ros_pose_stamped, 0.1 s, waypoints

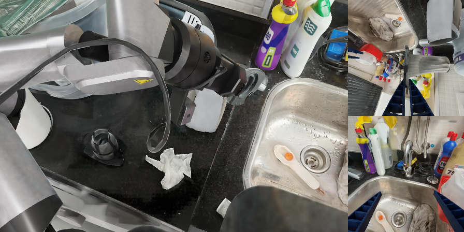R 436 -312 161, 92 26 -28, 28 -96 3, 101. L 405 77 294, 47 -46 -75, 49 84 -22, 7. Camera 31 70 813, 43 16 -89, 34 -94 0
right_pose: {position: {x: 0.4361, y: -0.3115, z: 0.1612}, orientation: {x: -0.791, y: -0.123, z: -0.595, w: 0.071}}
right_gripper: {position: 0.1010}
left_pose: {position: {x: 0.4049, y: 0.0773, z: 0.2941}, orientation: {x: 0.207, y: 0.913, z: -0.187, w: 0.298}}
left_gripper: {position: 0.0067}

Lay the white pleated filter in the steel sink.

left_pose: {position: {x: 0.4449, y: -0.0202, z: 0.2375}, orientation: {x: 0.195, y: 0.905, z: -0.218, w: 0.308}}
left_gripper: {position: 0.0000}
